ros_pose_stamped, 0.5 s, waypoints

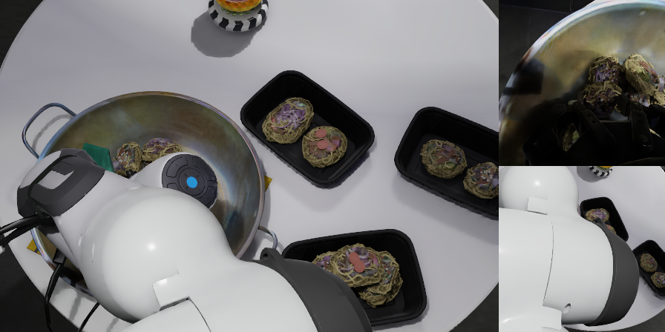R 641 -83 32, 40 24 -88, 68 -73 11, 57. Camera 141 -13 1105, 40 -25 -88, -53 -85 0
pose: {position: {x: 0.6406, y: -0.0829, z: 0.0317}, orientation: {x: -0.898, y: -0.368, z: -0.238, w: 0.036}}
gripper: {position: 0.0572}

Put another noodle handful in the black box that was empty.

pose: {position: {x: 0.6328, y: -0.0848, z: 0.0555}, orientation: {x: -0.899, y: -0.367, z: -0.234, w: 0.034}}
gripper: {position: 0.0177}
